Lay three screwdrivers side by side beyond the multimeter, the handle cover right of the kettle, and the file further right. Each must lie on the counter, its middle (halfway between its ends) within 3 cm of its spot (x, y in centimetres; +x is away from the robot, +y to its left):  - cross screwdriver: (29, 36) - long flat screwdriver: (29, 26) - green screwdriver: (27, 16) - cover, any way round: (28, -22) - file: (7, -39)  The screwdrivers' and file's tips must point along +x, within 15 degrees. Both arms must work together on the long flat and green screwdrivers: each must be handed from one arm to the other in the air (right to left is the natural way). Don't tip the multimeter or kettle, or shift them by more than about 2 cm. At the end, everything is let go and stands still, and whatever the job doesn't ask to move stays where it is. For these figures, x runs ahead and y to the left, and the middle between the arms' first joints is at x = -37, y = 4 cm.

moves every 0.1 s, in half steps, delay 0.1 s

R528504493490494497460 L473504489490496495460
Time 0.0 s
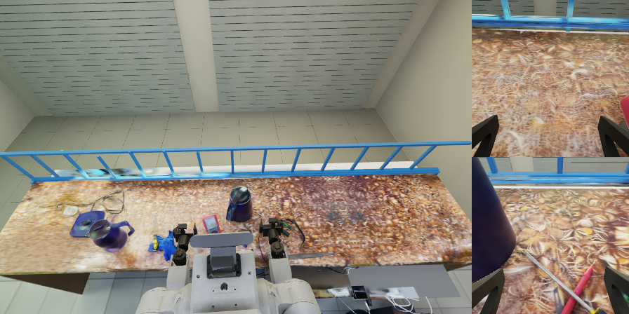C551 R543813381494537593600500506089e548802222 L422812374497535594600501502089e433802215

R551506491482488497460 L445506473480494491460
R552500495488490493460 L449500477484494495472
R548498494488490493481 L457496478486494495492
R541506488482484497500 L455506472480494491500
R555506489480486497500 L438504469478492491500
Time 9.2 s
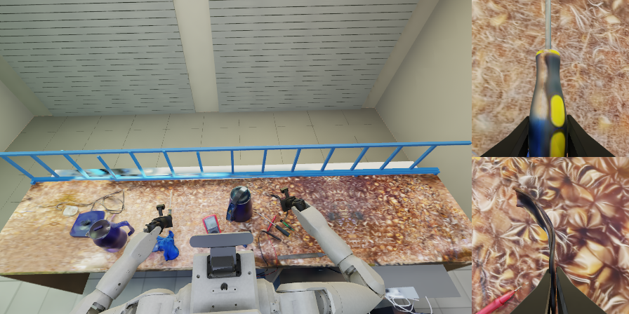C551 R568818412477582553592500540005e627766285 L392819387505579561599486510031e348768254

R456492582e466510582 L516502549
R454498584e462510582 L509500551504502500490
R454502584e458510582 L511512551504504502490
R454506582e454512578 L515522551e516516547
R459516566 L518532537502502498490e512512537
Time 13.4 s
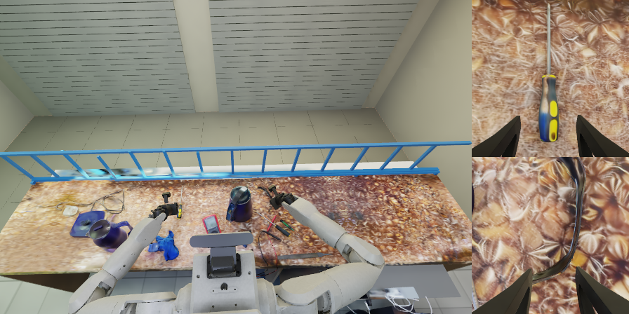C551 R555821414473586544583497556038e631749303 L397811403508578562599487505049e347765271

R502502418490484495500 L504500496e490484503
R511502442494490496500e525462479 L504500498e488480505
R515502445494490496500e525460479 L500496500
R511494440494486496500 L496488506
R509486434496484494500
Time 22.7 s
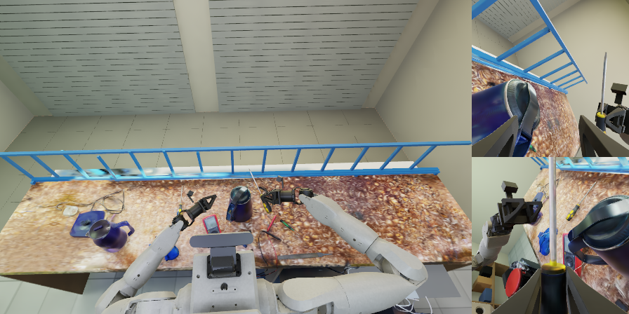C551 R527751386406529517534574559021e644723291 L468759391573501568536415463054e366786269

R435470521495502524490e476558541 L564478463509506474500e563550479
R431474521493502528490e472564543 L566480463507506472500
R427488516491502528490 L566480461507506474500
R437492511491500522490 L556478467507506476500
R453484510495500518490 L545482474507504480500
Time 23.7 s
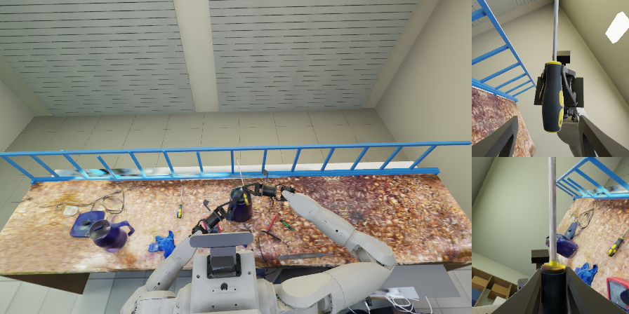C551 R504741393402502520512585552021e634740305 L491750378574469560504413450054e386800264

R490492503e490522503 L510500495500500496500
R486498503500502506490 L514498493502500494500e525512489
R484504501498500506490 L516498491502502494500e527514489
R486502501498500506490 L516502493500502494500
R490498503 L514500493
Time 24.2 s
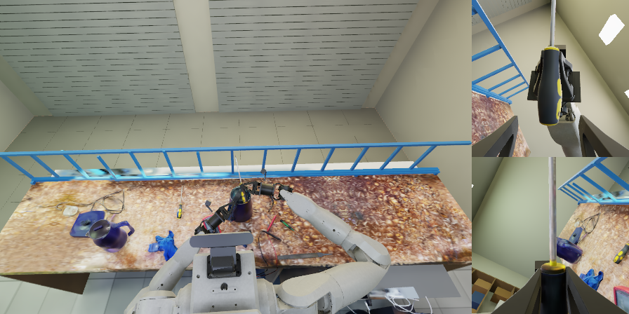C551 R502738395402498521509585552021e632743307 L494749376573465559500414449054e389802263

R494496504 L508502496
hold
hold
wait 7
L517494515
L533488526
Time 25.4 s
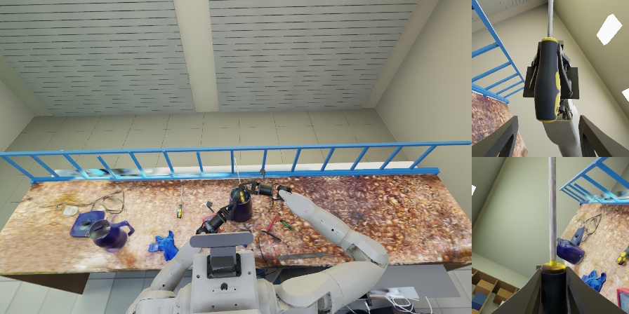C551 R501738395402497521508585552021e631745308 L496749376573465559499414449054e392803263

L531486524
L523476521
L521484519
L521488521
L521486515
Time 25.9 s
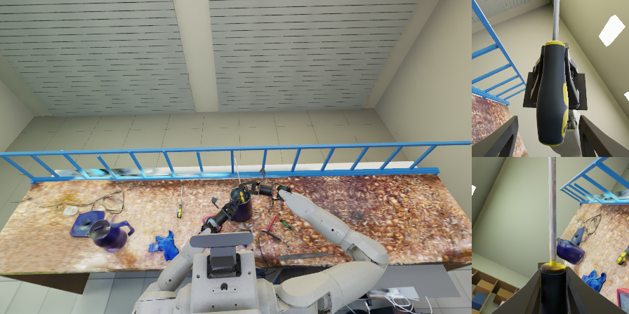C551 R501738395402497521508585552021e631745308 L502747381572465559499414449054e398805270

L513488511
L511492511
L512492509
L513492511
L512490509e521506511
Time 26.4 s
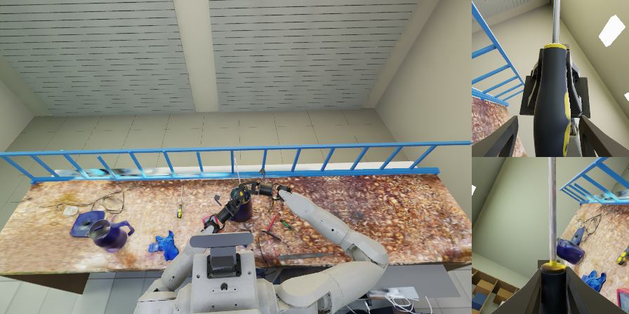C551 R501738395402497521508585552021e631745308 L505746383572465559499414449054e401806273

L510492508e518504507
L506496504500500498460
L500498502500500498460
L500500502500500500460
L500500502500500500471
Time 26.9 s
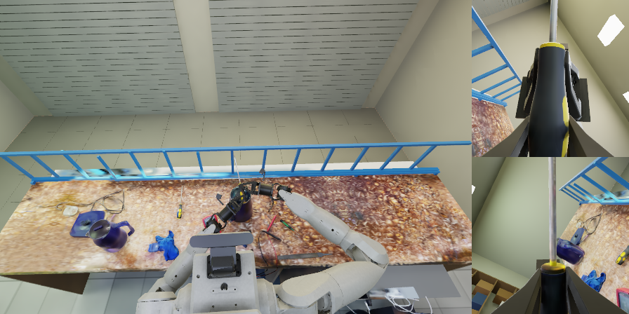C551 R501739395402497521508585552021e631745308 L507745384573464559498414449030e404806274

L500498502500500500471
L500500500500500500471
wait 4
R500500498498500502519
R500500498500500502519
R500500500500500502518
R500508500
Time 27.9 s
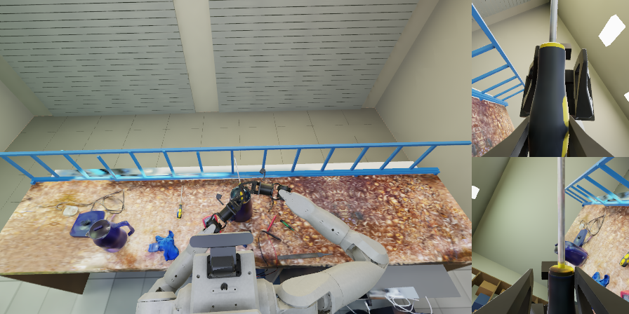C551 R501737395402495521506585552038e631745308 L507746384573465559499414450030e404806274

R500508500
R500506500
hold
R518506497
R536508492500500498500
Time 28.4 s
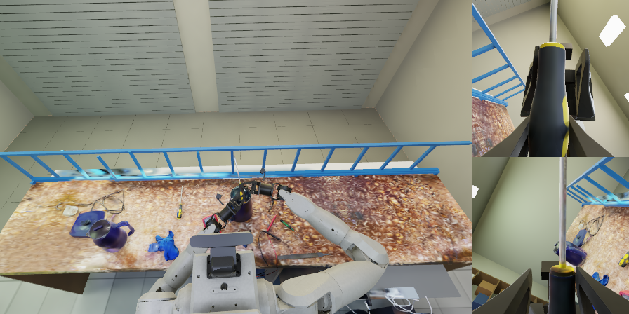C551 R501737395402495520506585552038e633743306 L507746384573465559499414450030e404806274

R555516489500500494500
R565522487501502490500
R561526489503500488495 L470502502498500508490
R553532489503500486495e522478463 L440506507493498516490
R536524492501500490500e513488475 L436506507495496516490
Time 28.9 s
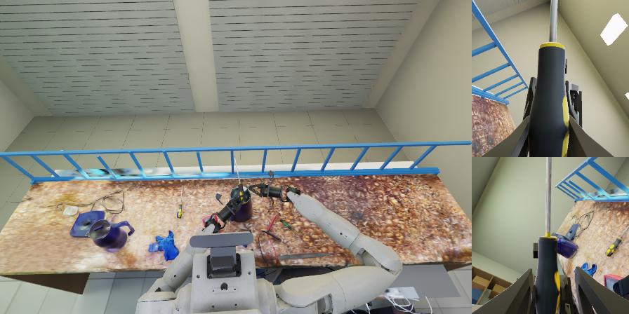C551 R513742393402501521512584553036e637738300 L505746384574467559501413451030e402806274

R526530491501500490500 L436510505493496516490
R527538489501498486500 L440516499489500517490
R528534491503498486500 L430514498491500520490e443478479
R524522497501500490500 L442508507495496514490e463484484
R522524497501500490500 L448510503493496512490
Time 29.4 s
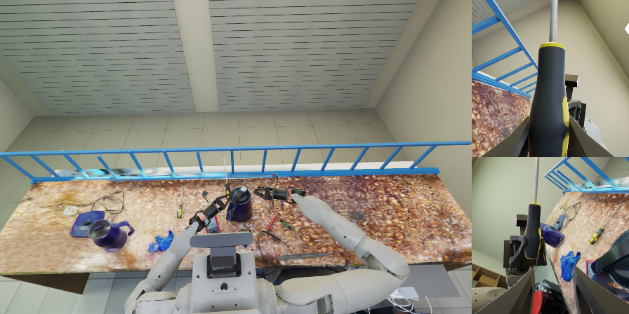C551 R519748391403510520520581556034e640734295 L487747387576482563515412456030e387800272

R524530493503500486500 L448514495489500515490
R528540491503498484500 L426514500491498520490
R522528493501500490500 L440508507495496514490
R520524495501500490500 L450510503493498514490
R522530493501498486500 L446514499489500515490
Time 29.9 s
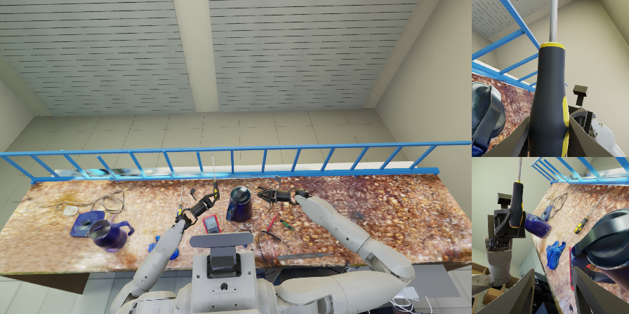C551 R525755390404520520528577558034e642731292 L473749388576495565527411462030e375793269

R528536491503498484500 L428514502491498520490
R520524493503500490500 L440508507495496516490e463474488
R522524495503500490500 L450512501493500516490e469476488
R524530493503500486500 L444514499489500513490
R528536491503500484500 L428518502489498519490
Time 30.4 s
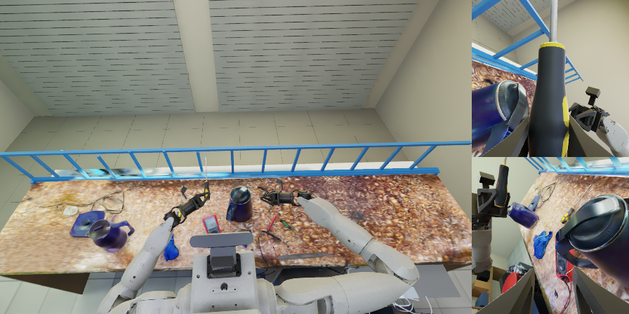C551 R529761388406529519535572560034e643729290 L460750389575508565537413468030e366787268

R520524495501500490500 L442510507495496516490
R520524495501500490500 L448514505493498514490
R522530493503498488500 L438516505489498515490
R528538491503498484500 L422516506489496519490
R522526495501500490500 L437510509493494516490e470468490
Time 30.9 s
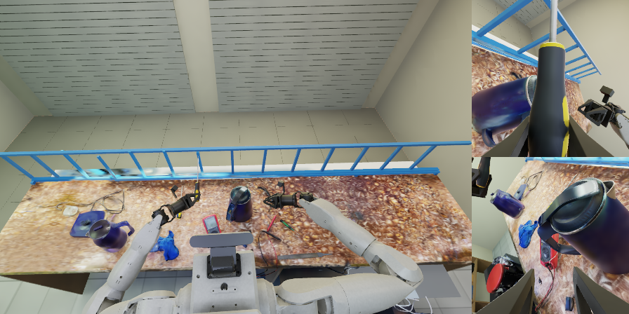C551 R534768387410539520542566562034e644727288 L445752390572522565549417474030e356777265

R522524495501500490500 L446518505491498516490e476472491
R526532493503500486500 L442522503489500515490
R531540490503500482500 L428528506489498519490
R535544490503500480500 L425538516489492525490
R537544490503498480500 L443558513487494527490
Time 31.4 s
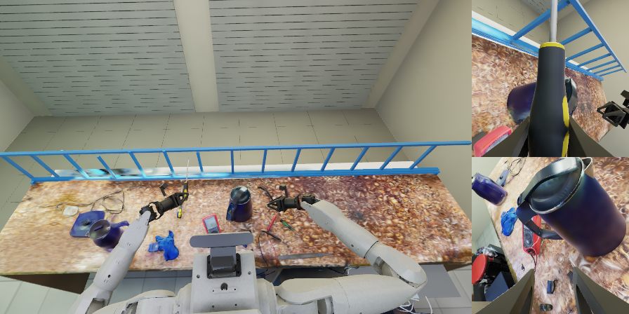C551 R541777386416551521551557564034e645724286 L427756393565538566563425482030e348767263

R528534491501498486500 L464550508489498519490e470454502
R524532491501500486500 L480550509491498516490e478466509
R526534493503500484500 L485560513493496520490
R530538492503498484500 L489566519493496522490
R531538490503498484500 L495570518491496518490
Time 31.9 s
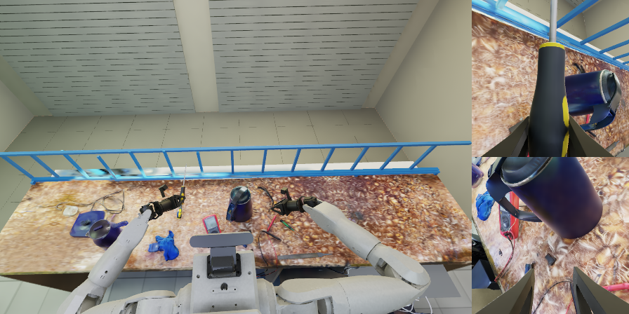C551 R548785384424561521557548567034e645723284 L423772394555555562576436490030e344761265

R529536489503500484500 L497568518491496518490e505506524
R530536492503500484500 L497568518493496518490e505504526
R520524493501500490500 L493536516497498512490
R518524493501500490500 L489536517497496512490
R522528491503498488500 L493552520495496516490
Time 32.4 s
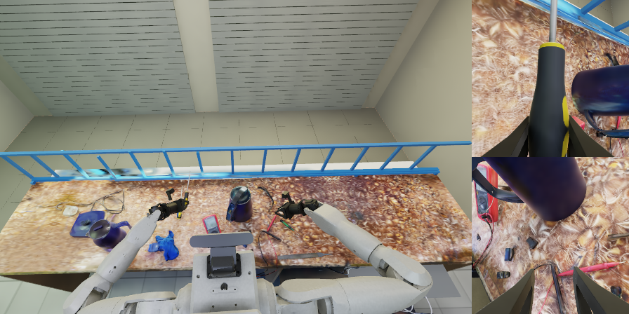C551 R554792383431569523562540568034e646722283 L422787397547565559583445495030e346764270

R529536489503498484500 L501574516491496518490
R520526491501500490500 L506552508493498512490e509508522
R518524493501500490500 L501544512495498512490e507502524
R524528493503500488500 L491546522495496516490
R528536491503498484500 L487560527493494520490
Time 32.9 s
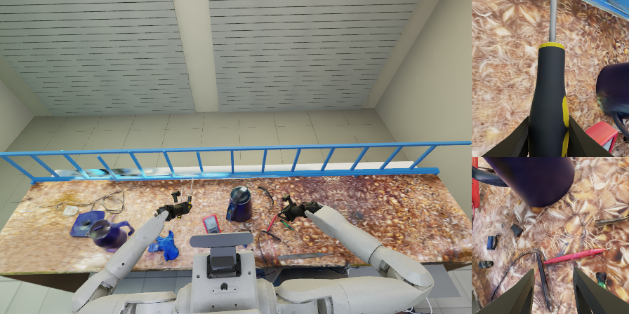C551 R558798382438575524565532569034e646721282 L424802398538574555589455499030e349767274

R520526491501500490500 L499546514493496512490
R518524493501500490500 L508550506495500510490e511508521
R524530493503500486500 L505558510495498512490e513508525
R530538492503498484500 L493566522495496516490
R518526491501500490500 L493542518497496510490
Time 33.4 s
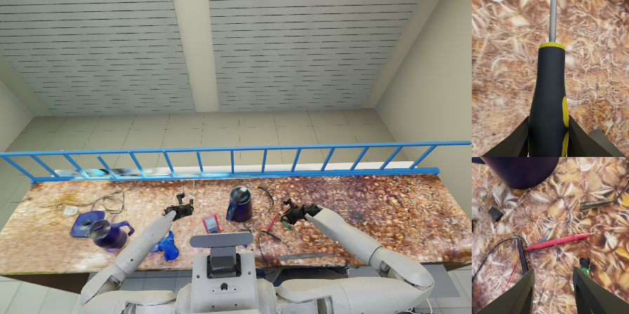C551 R564806381447581526567522571034e646721281 L424818400528581551594466503030e353771279

R522526491501500488500 L505542512498498506490
R528534491503498484500 L508556506498498506490e515514515
R528534491503498484500 L504560508498498508490e515512517
R527538487501500486500 L506548504
R529536489501500486500 L504530508
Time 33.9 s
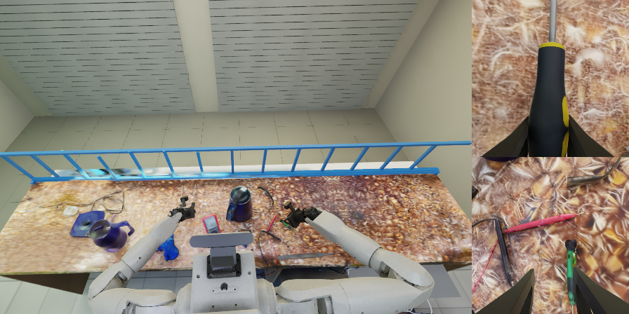C551 R570813379456586527569512572034e646721280 L425832401522585548596472505030e357775282

R526532491503500486500 L499520512
R520528491501500488500 L500516506
R514522493501498490500 L498510502
R512518495500498492500 L498504502e494492508
R510516495 L498502502e494490508
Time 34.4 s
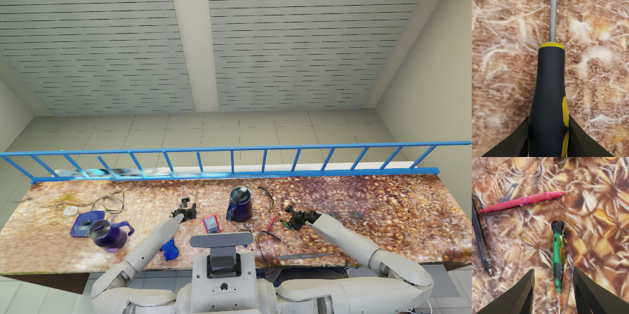C551 R576819378466589529569503573034e646722280 L426836402522584549596472505030e358776283

R510516495500500496500 L494498506
R510514495500500494500 L490500507
R510514495500500494500 L492500506
R504510496 L494500506
R502508496 L494500504500498502521
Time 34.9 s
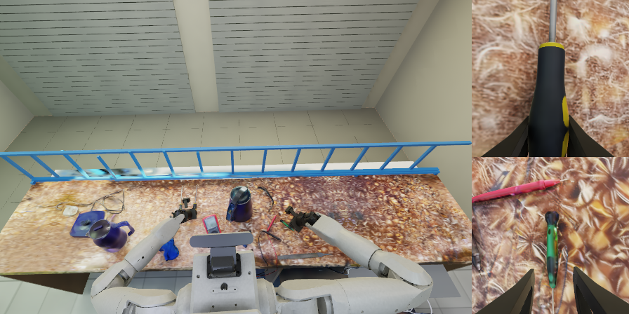C551 R578822377469590530569500573034e646722280 L426836402522584549596472504030e358775284

R500504498 L496498504500498502521
L494498504500498500519
L494500502e494492504
L496502500
hold
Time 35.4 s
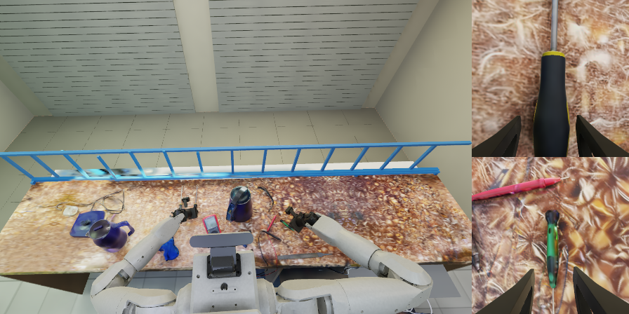C551 R578822377469590530569500573034e646723280 L426836403522584550596472505049e357775284

hold
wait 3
R502522498 L492472500
R504542498 L486442499
R500536496 L486446501
R494530496 L486440507
